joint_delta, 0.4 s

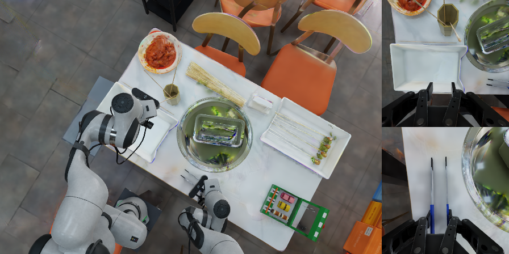R joints 32 10 19 -158 38 177 -70, 284 27 27, 5 20 -98, 99 -12 2, 40. L joints 6 -21 14 -140 6 119 15, 400 431 279, -1 0 -100, 0 -100 0, 45. Camera 352 144 1475, 12 8 -99, 52 -85 0

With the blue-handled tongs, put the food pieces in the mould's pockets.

R486530516515507520489499 L500500500500500500500501
